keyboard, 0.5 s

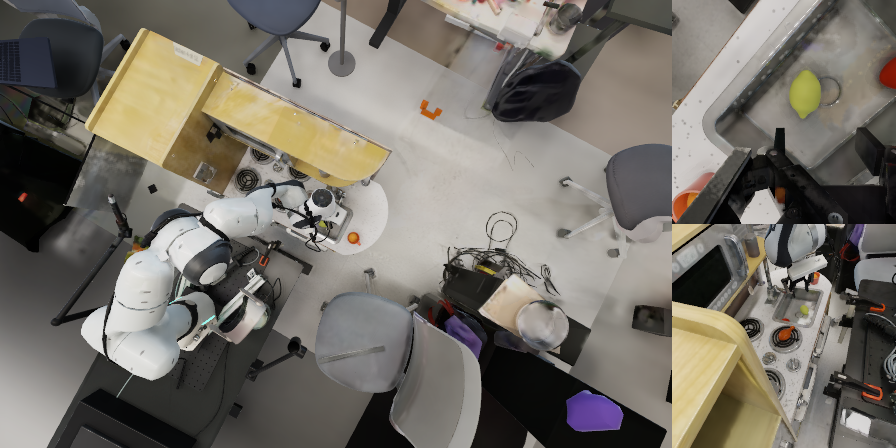R -46 1223 125, -2 99 -10, -29 9 95, 62. Camera 1275, 0 100 8, 100 0 0

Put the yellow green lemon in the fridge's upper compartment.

> a2 f15 q1
